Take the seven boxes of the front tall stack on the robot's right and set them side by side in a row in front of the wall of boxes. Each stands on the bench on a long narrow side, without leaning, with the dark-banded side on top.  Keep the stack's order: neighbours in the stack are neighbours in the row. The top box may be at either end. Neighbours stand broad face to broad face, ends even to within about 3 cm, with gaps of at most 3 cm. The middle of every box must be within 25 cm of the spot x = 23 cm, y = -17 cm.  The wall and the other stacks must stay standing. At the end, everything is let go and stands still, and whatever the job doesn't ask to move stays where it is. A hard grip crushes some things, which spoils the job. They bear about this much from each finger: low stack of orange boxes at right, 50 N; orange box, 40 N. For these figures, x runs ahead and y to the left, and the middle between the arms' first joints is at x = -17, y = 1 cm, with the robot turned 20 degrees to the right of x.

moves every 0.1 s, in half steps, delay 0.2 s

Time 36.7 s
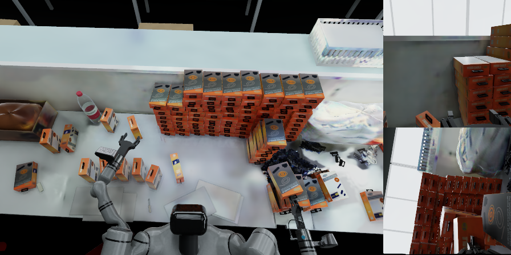C560 R616764309497512599520597489001e586720203 L420766389527526593596500472066e424757268

R383524563493476471499e484526503
R383526565495478472499e486540513
R386526569499480472499
R386530569501480473499
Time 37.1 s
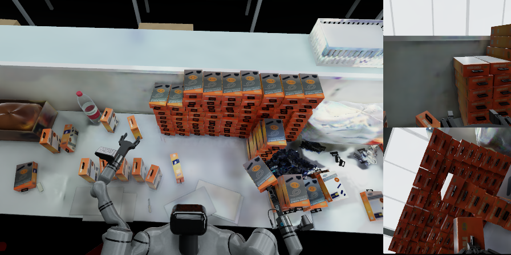C560 R592768321483520597543590489002e584722203 L420766389527526593596500472066e424757268

R386528569501480473499
R386528571503480471499
R386528571505480469499
R386528571504482467499
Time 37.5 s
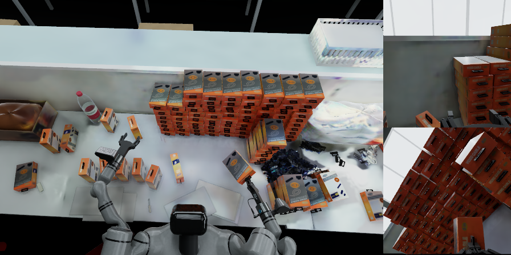C560 R569775334474525593561579496002e585731210 L420766389527526593596500472066e424757268

R384526569504482467499
R382522569506482462499
R382522567505484461499
R378516566505484457499e529532690
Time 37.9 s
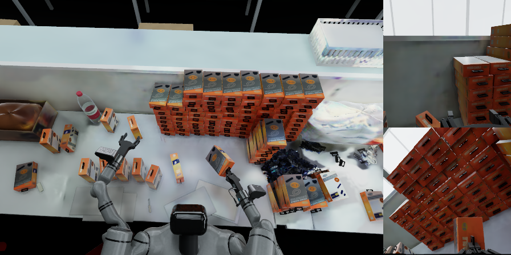C560 R546782347469531590578563506002e591741227 L420766389527526593596500472066e424757268

R377516564502484455499e494528700
R377510562503482449499
R370512555500482451499
R365514542496482456499
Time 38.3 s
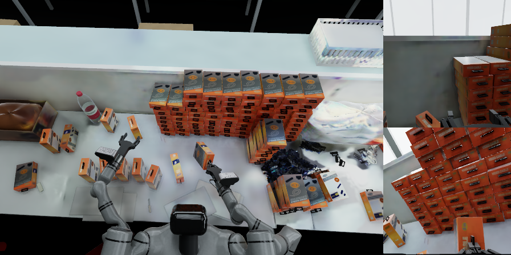C560 R523788360471541587593534516002e592747260 L420766389527526593596500472066e424757268

R370518533495484458499
R395528516495490472499
R415534503498494486499
R460544483497498492499e459496519
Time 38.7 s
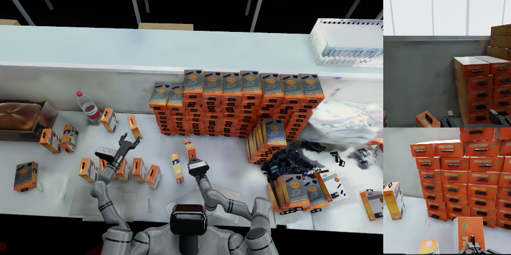C560 R500794368477552582597504525002e572749286 L420766389527526593596500472066e424757268

R484540468495498497499e488494510
R507538460493498495499
R521542456491500493499
R524554449487502494499
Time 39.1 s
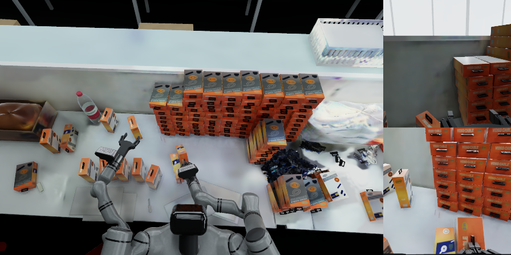C560 R491801364477556580596501528002e563749290 L420766389527526593596500472066e424757268

R524560449485502495499
R522562453485502495499e504500499
R519562458485502495499e501498504
R517558469489500494499
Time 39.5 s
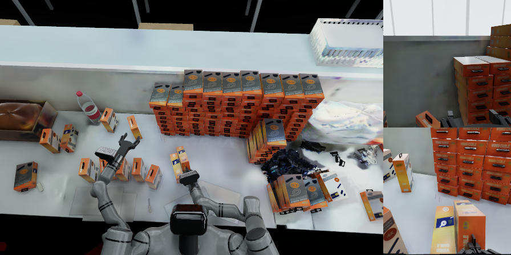C560 R494811355478563575596501528002e565751287 L420766389527526593596500472066e424757268

R514560473489502494499
R511552480489502496499
R505540485491500497499
R505522491
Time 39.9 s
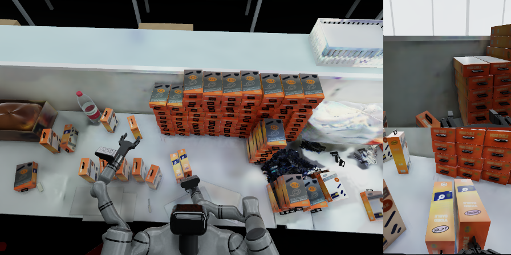C560 R497822349480569569596500527002e564751287 L420766389527526593596500472066e424757268

R503508495
R502502498
hold
hold
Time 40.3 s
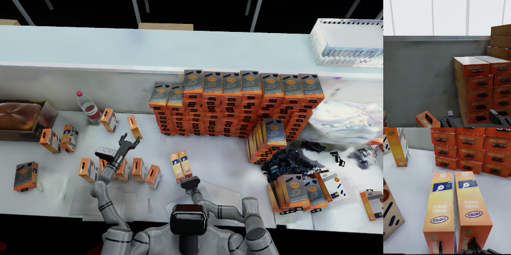C560 R497826348481571568596500527002e564751286 L420766389527526593596500472066e424757268

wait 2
R502502498500500500515
R502500498500500500515
R506482487494500499512
R512464476490500500500
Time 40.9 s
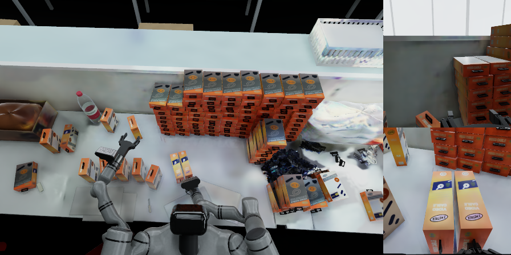C560 R498826347481572567596500527008e565751286 L420766389527526593596500472066e424757268

R556464474492506522500
R599474475493510544500
R645486471494520548500
R648484462492524548500
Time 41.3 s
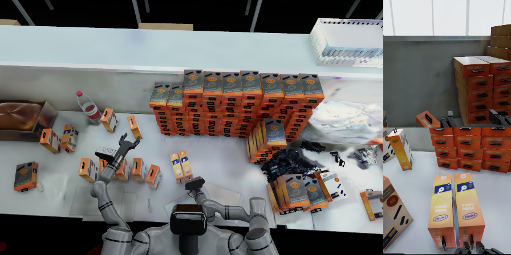C560 R501820341472573563596514526015e575749282 L420766389527526593596500472066e424757268

R641480449492526546500
R636476442491528542500
R628476429490530538500
R621472424492532534500
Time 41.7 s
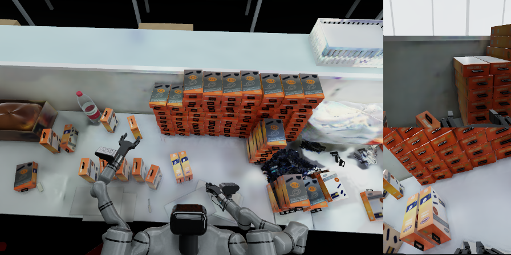C560 R528815335459563566587549507015e602739255 L420766389527526593596500472066e424757268

R615472417493534530500
R609468416495536529500
R605464415497538529500
R601460417499538527500
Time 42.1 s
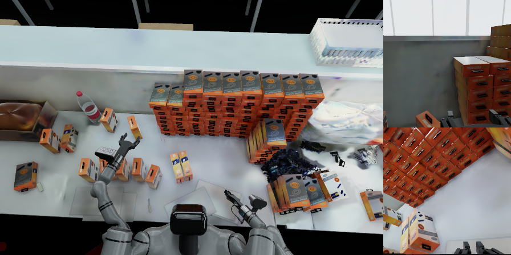C560 R552808321461556573572568487015e599728222 L420766389527526593596500472066e424757268

R602458419502538524500
R604458423506538523500e425472440
R605458425510540523500e427486456
R601458428512538520500
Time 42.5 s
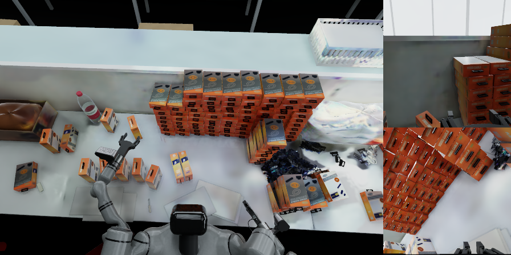C560 R574799305472548583552580471015e586720203 L420766389527526593596500472066e424757268

R609456436516540520500
R616456443520540519500
R619462459526542522500
R623464472533542525500
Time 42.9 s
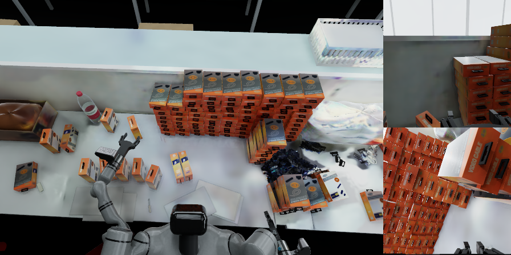C560 R597791291491537592530589467015e577719199 L420766389527526593596500472066e424757268

R615472496537536524500
R606478516538532522500e519586564
R574486526531522517500e515572562
R543496525522514512500
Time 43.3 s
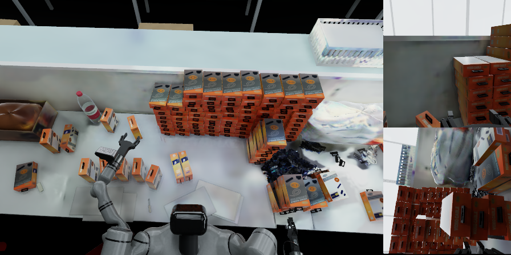C560 R623785286514517598507598482015e578729204 L420766389527526593596500472066e424757268

R517498517511504506500
R504496510
hold
hold
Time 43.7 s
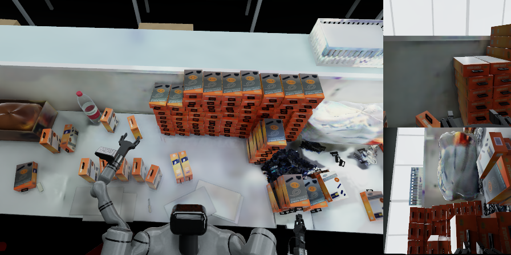C560 R631784289522506597499600494015e581738213 L420766389527526593596500472066e424757268

hold
R503498516
R508500533
R510502545
R511502549
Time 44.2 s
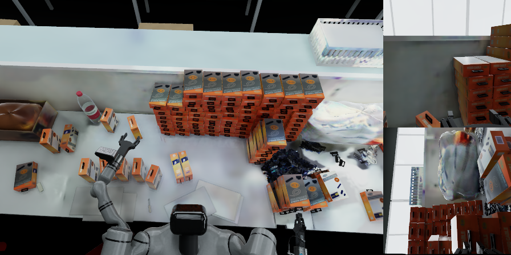C560 R631784291522506597499600495015e581738213 L420766389527526593596500472066e424757268

R509502539
R507500529
R503500516500500500494
R499500508500500500494
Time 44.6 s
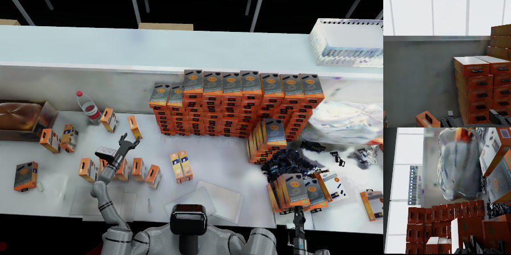C560 R633784299522506597499600495015e582739215 L420766389527526593596500472066e424757268

R500500502500500500491
R500500502500500500493
R500482500500500500495
R498464500
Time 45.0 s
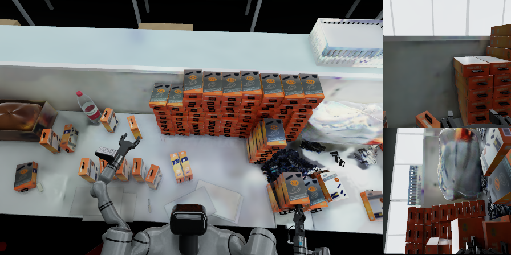C560 R633784301522506597499600495004e582739215 L420766389527526593596500472066e424757268

R500458498
R501460496
R502476498
R502492498
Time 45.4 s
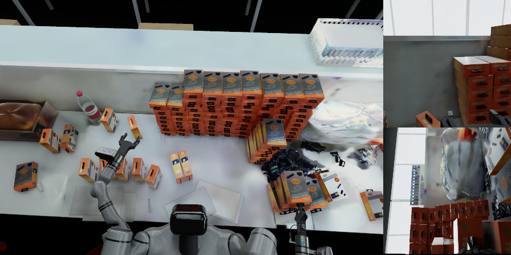C560 R633778301522506598498600495002e581736210 L420766389527526593596500472066e424757268

hold
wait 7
R477500506499494492499
R453500512497490484499
R415504525494486475499
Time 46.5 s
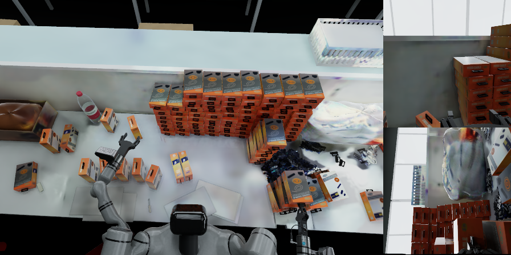C560 R633776301521506598500600494002e579734208 L420766389527526593596500472066e424757268

R392508533493484469499
R378514544490482465499
R378518548490482463499
R375520552490482465499
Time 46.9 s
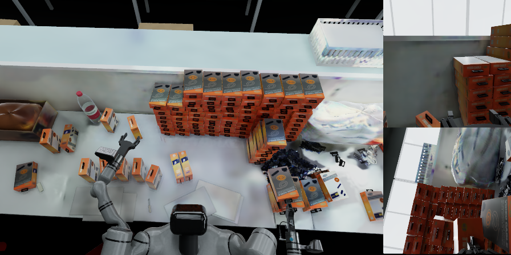C560 R615776307512507599521597491001e573734206 L420766389527526593596500472066e424757268

R380524556490482465499e441520502
R381524561490482463499e445522510
R383524565490484463499
R384522569492482465499
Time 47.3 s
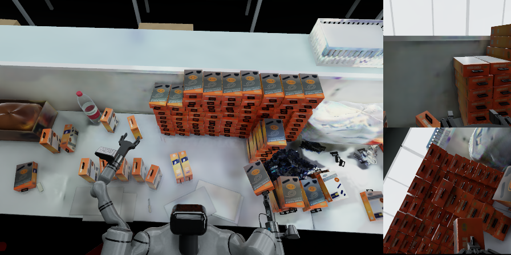C560 R590780318500513599548587489001e563737205 L420766389527526593596500472066e424757268

R386522571491482463499
R387520575491482463499
R387516577491480463499
R390514578491478461499e552536544
